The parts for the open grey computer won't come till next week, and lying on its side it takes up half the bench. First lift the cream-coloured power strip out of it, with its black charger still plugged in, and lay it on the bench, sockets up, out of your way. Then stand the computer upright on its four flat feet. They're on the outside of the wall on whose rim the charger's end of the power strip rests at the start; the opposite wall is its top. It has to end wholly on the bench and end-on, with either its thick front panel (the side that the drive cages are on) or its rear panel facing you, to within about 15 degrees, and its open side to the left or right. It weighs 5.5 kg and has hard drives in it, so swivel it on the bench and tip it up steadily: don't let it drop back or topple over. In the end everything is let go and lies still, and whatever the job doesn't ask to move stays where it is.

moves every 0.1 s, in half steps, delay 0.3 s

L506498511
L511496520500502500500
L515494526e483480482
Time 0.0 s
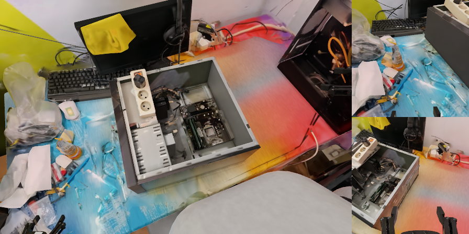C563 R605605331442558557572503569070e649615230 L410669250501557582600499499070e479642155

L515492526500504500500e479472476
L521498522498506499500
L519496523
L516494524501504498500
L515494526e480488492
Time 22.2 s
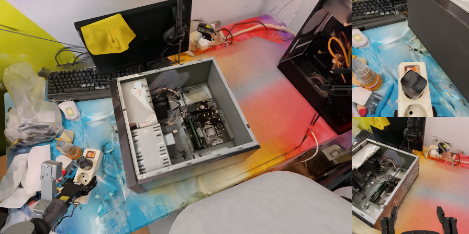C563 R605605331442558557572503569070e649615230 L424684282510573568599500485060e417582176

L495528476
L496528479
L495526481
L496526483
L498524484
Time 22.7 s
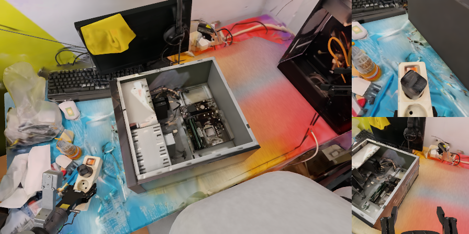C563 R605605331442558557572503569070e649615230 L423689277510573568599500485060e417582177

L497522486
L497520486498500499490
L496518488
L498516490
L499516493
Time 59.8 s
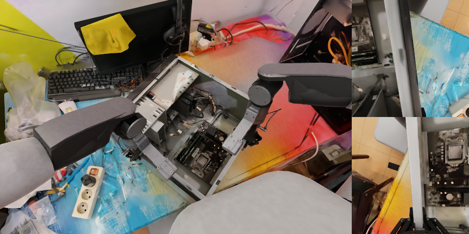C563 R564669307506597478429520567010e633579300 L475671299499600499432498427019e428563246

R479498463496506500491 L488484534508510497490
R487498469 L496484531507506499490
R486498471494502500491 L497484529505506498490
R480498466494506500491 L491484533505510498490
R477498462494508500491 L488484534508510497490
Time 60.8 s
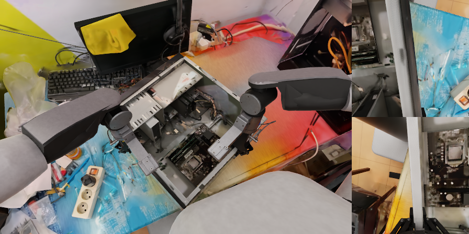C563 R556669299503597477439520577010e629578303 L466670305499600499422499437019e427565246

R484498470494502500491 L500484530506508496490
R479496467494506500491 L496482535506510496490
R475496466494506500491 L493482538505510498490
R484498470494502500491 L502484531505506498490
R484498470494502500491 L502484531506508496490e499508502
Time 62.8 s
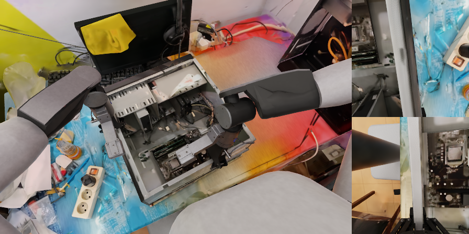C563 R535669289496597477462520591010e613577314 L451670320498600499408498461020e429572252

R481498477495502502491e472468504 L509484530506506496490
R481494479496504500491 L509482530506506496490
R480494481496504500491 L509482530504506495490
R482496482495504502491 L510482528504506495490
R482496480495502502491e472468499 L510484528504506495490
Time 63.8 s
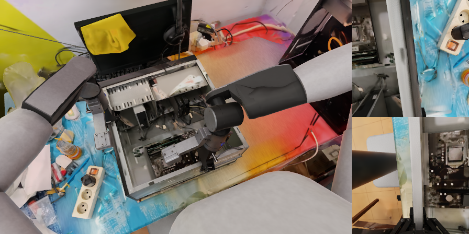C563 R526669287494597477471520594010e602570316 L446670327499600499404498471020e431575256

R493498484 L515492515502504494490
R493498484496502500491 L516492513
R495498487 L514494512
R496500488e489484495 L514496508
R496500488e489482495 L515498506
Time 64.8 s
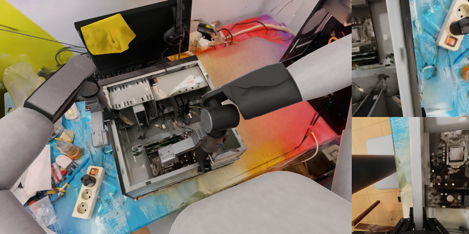C563 R524670287493597477474520594010e596564315 L445670328499600499403499474020e432577257

R499500493 L509506499
R498500495 L509508499499500497490
R498502495 L507508499
R498502495 L507508499
R498500495 L507508499
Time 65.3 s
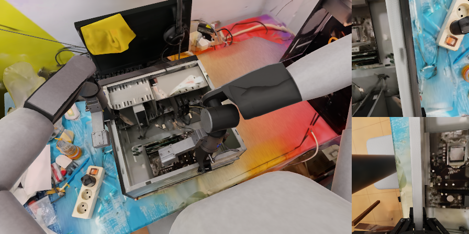C563 R524670287493597477473521594010e596564315 L445670328499600500403499474020e431577257

R498500495 L507508499
R498500495 L509508499
R498500495 L509508499
R498500495 L507508499
R498500495 L507508499
R498500495 L507508499
R498500495 L507508499
R498500495 L507508499
R498500495 L509508499
R498500495 L509508499
R498500495 L507508499
R498500495500500500540 L507508499498498499540
R498500495500500500540 L507508499498498499540
R499500497500500500537 L505506498500500500534
R498500499500500500517 L498500499500500500514
R500500500500500500505
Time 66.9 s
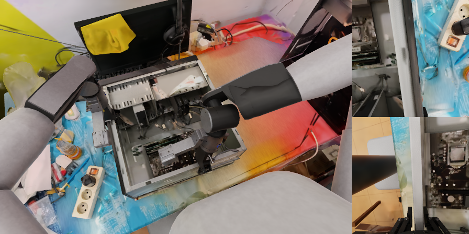C563 R524670286493597476474521594027e596564315 L446671328500600499403500474036e432577257

hold
hold
hold
R501488503 L501490498
R502476505 L500478500
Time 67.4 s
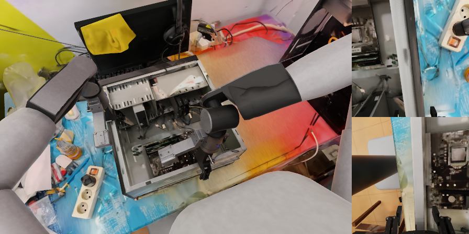C563 R524670286493597476474521594054e596564315 L446672328500600499403500474059e432577257

R501470509 L499470502
R500470511 L499470502
R499470513 L499470502
R499470513504498502500 L497470501
R492472514506496502500e498470484 L496470498
R488472514506494500500e489466485 L493472495502498501500
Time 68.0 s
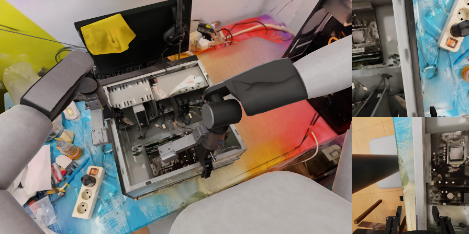C563 R525665287494597476474522594054e598561313 L446666328500600499404500474059e432574256

R489476517506494500500 L492472494
R483482519510492502500 L486476492500494500500
R478486517512490503500 L484480487500494500500
R476488516510488502500 L480482485499494502500
R474494515510488502500e465474490 L481486483502492501500
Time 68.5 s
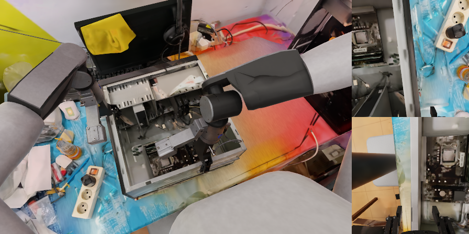C563 R523659290494598480469518594054e597556310 L445660327500600499404500472059e432570254

R472498515513488501500e462474488 L479490483502492501500
R476498516513488499500 L478492480500492500500
R473498517513488501500 L479492483500490500500
R472498515512488503500 L479492483500490500500
R473500513512488503500 L479492483500492500500
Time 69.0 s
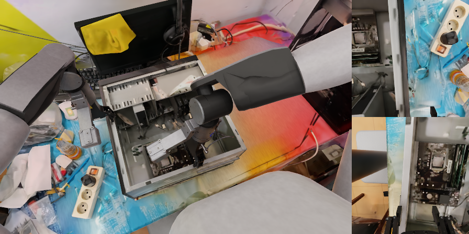C563 R517657294494599488460508591054e590551309 L441657323500600499406500467059e429567250

R473500513512488503500 L479492483502492501500e482502475
R471500512512488503500 L478492480502492501500e481502473
R471500512510488502500 L482492482501492498500
R473500513510488502500 L482492482500492500500
R473502513510488502500 L479494483500490500500
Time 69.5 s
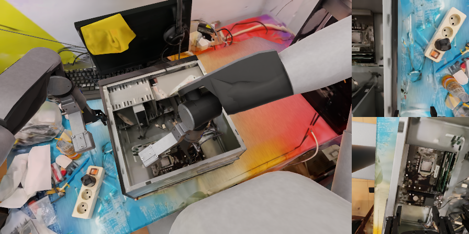C563 R510657297492600498450498587054e583550308 L436655318500600499409499460059e426566245

R473502513513488501500 L479494483500490500500
R473500513513488501500 L477494482502492501500
R473500513512488503500 L479496483502492501500
R473500513510488502500 L477496482500492500500
R473500513510488502500 L477496482500492500500
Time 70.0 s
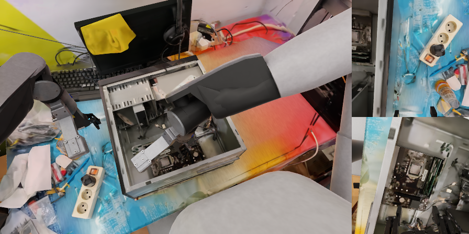C563 R503657301491599508441488580054e577548307 L431654313500600498412500453059e423565239

R473500513511488500500 L477496482500492500500
R473500513513488501500 L479496483500490500500
R473500513512488503500 L478496485502490501500
R473500513512488503500 L476498484502492501500
R473500513511488500500 L475498483500492500500
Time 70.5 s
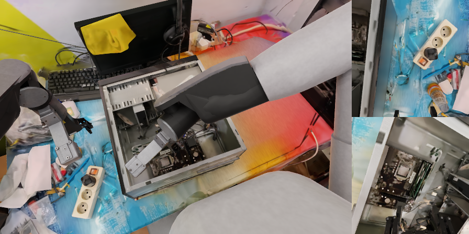C563 R496657304488598516433480572054e571548305 L426654309500600498415499447059e421565234

R475502513511488500508 L475498483500492500500
R474500515512488503508e487512505 L476498484502490501500e488510478
R474500515512488503505e490516509 L476498484502490501500e488512476
R475502509508488501500 L480498485501492498500
R474502511511488500500 L479498483500492500500
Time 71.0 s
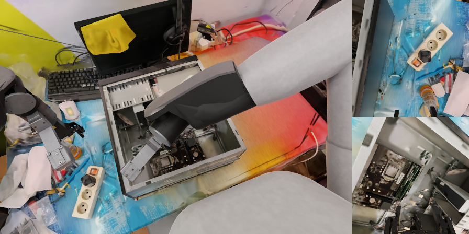C563 R490657308484595525426471561059e565547304 L421653304500600499419499441059e419565230

R475502513511488500500 L477498482500492500500
R475502513512488503500e486516507 L476498484500492500500
R474500515512490503500e489520511 L476498484500492500500
R475504507508490501500 L476498484502490501500
R474502511510488502500 L487498490502494501500
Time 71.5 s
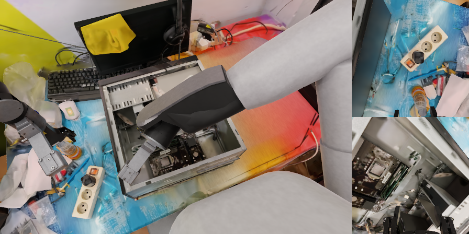C563 R483657311478592532420464549061e561549304 L415653300500600499424499435059e416567224

R476502512511488500500 L494498498
R477502514511490500500e488518508
R474502515513488501500e491522511
R475504509508490501500
R475502509510490502500
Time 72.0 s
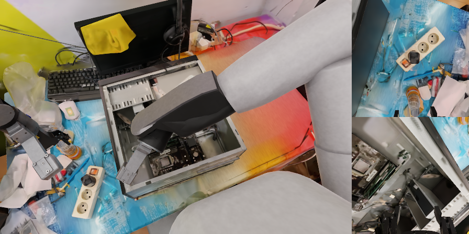C563 R476657315473588539417459536061e557551304 L412653297500600499427500432059e415567222

R475502513510488502500
R475504513510488502500e492520510
R476502516513488501500e493524512
R476506510508490501500
R474502511510490502500
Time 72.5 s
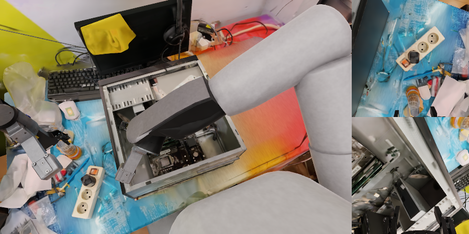C563 R469657318467583544414454522061e554554304 L412653297500600499427499432059e415567222

R475502513512488503500
R475502513511488500500e492522510
R475502513511490500500e495528513
R476504510508494501500
R487504505
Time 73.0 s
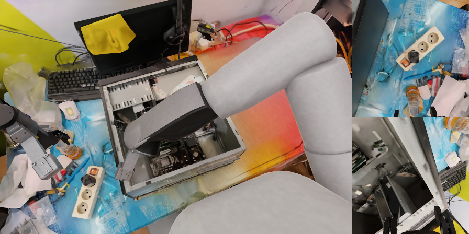C563 R462657321460578549413451508061e551558305 L412653297500600499427499432059e415567222

R487504505504498500500
R484502508504498500500e496524509
R481502509505498498500e495528511
R484504507503500499500
R488502504
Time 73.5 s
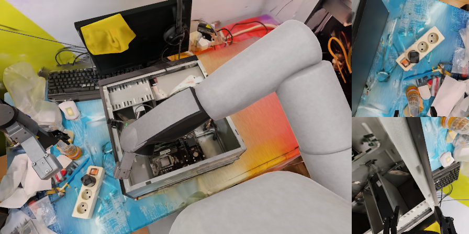C563 R457657323457574552413450500061e549562306 L412653297500600499427499432059e415567222

R490502502
R490502504503500499500e497522507
R489502506e496526509
R490504502500502500500
R491500505
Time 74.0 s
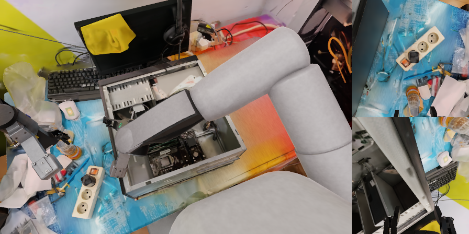C563 R453657325457573554413451498061e547565307 L412653297500600499427499432059e415567222

R490500502503502499500
R492502503e497522507
R495502502e502526512
R497504501
R497500503
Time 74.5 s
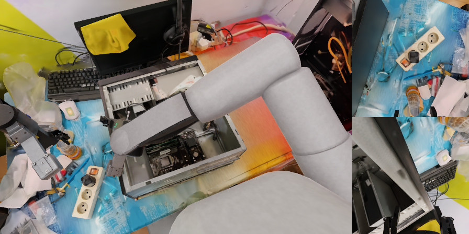C563 R451657326458572555413451497061e546569308 L412653297500600499427499432059e415567222

R497500503501502498500
R496502500501504498500e494520504
R494500500501504498500e496526505
R496504500496506498500
R495502502498506499500
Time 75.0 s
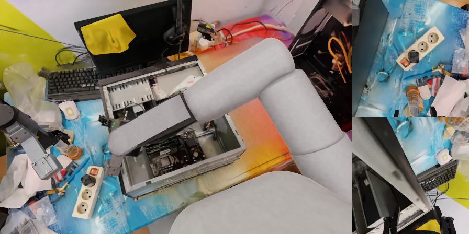C563 R450657326459572556412452498061e545572308 L412653297500600499427499432059e415567222

R493502501499504497500
R494502500499504497500
R495500502501506498500e495522502
R496500500e496526505
R498506495
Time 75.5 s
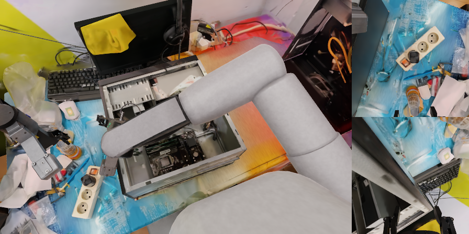C563 R448658327463573557412453502061e544575308 L412653297500600499427499432059e415567222

hold
hold
hold
hold
R497506507
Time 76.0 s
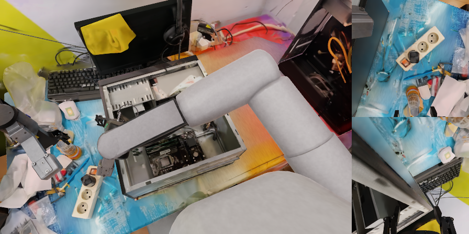C563 R448658327464573558411454503061e543579309 L412653297500600499427499432059e415567222

R492512514
R490516513
R493516512e501530507
R495510507e505528509
R498514504
R497512507
R496512509
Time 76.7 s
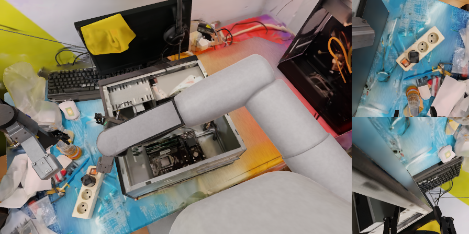C563 R446660330464573559411454503061e542582309 L412653297500600499427499432059e415567222

R495512507
R494510504e502526505
R494508504e504530506
R499514502
R500508504
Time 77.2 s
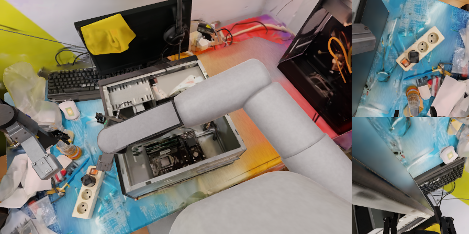C563 R445662331464573559411454503061e542585309 L412653297500600499427499432059e415567222

R500506506
R497504507
R498506506
R497506503e505522504
R497506503e505524504
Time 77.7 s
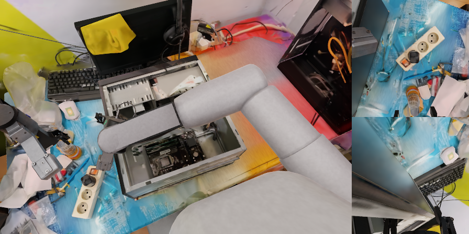C563 R444664332465573558411454504061e542590310 L412653297500600499427499432059e415567222

R499510502
R500506504
R498506504
R498506504
R497504503
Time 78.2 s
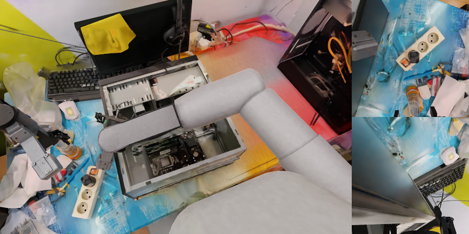C563 R444665333465573558411454504061e542593310 L412653297500600499427499432059e415567222

R497504503
R497504503e504518502
R497504501500498500460e504516502
R501506498496500498460
R502502501498500499460
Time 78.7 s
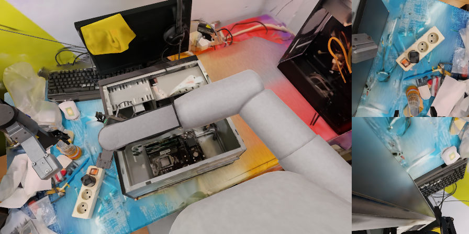C563 R443666334464573559411454503061e542594310 L412653297500600499427499432059e415567222

R507504503499502497469
R507504503499502497470
R507504503499502497469
R507504503
R507504503
